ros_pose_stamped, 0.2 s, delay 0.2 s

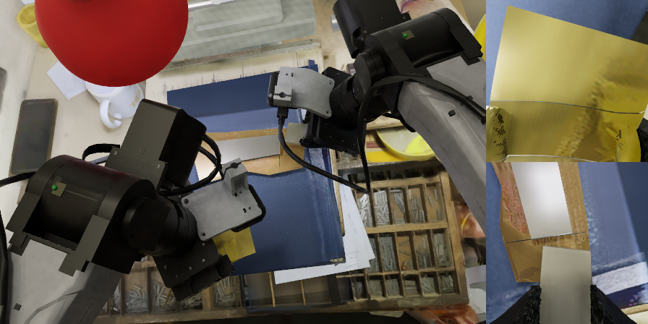R 418 9 162, 5 49 -87, 99 -12 -1, 34. L 254 149 200, 7 -7 -100, -86 -51 -3, 83. Camera 168 10 710, 35 16 -92, 5 -99 -15
right_pose: {position: {x: 0.4182, y: 0.0091, z: 0.1621}, orientation: {x: -0.725, y: -0.639, z: -0.189, w: 0.173}}
right_gripper: {position: 0.0337}
left_pose: {position: {x: 0.2537, y: 0.1485, z: 0.2005}, orientation: {x: 0.868, y: -0.494, z: 0.047, w: 0.011}}
left_gripper: {position: 0.0829}

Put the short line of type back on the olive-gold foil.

right_gripper: {position: 0.0295}
left_pose: {position: {x: 0.2681, y: 0.1220, z: 0.1801}, orientation: {x: 0.825, y: -0.563, z: 0.034, w: 0.027}}
left_gripper: {position: 0.0783}
